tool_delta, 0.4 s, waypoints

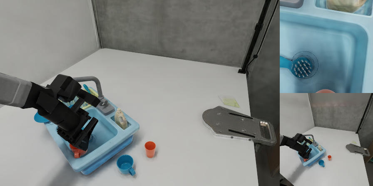R -220 460 363, 26 91 32, 79 -1 -62, 52. Camera 565, -2 58 82, 100 4 0

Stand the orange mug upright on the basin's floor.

R506493520502507499494
